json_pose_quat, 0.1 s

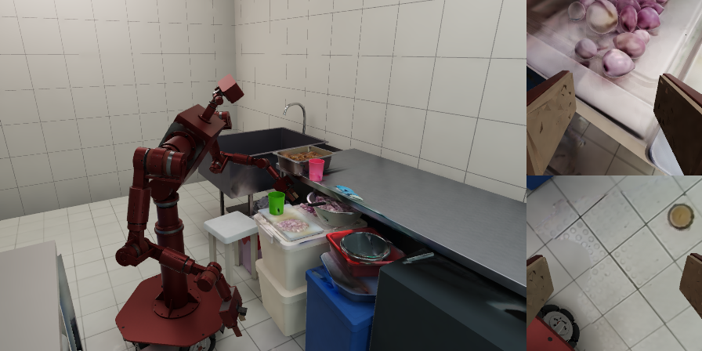R 430 -398 -139, 33 2 -94, 0 -100 -3, 74. L 617 480 52, 68 -32 -66, -43 -90 -1, 43. Base. Head 32 58. Camera 648 -1481 908, -11 93 -34, 99 11 0
{"right": {"position": [0.430, -0.398, -0.139], "rotation": [0.013, -0.986, 0.004, -0.168], "gripper": 0.074}, "left": {"position": [0.617, 0.480, 0.052], "rotation": [0.087, 0.888, -0.201, 0.404], "gripper": 0.043}, "base": [0.000, 0.000, 0.000], "head": [0.557, 1.010]}

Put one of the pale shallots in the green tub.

{"right": {"rotation": [0.013, -0.986, 0.005, -0.168]}, "left": {"position": [0.618, 0.479, 0.049], "rotation": [0.089, 0.889, -0.200, 0.403], "gripper": 0.042}, "head": [0.555, 1.011]}
